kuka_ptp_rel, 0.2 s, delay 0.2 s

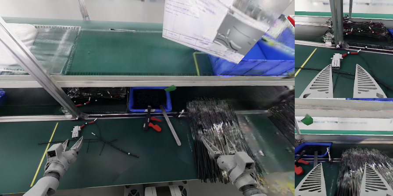R joints -129 4 9 -162 5 -17 6, 327 -276 204, 91 -3 -40, -2 -100 3, 119. L joints 93 15 -47 -131 -29 49 -17, 382 535 95, 78 13 -61, 16 -99 0, 70. Camera 160 149 830, 58 -8 -81, -6 -100 6

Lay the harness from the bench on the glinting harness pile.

L: PTP_REL {A1 -0.47, A2 0.99, A3 0.22, A4 2.06, A5 0.36, A6 -0.53, A7 -0.56}
L: GRIP(69.2)
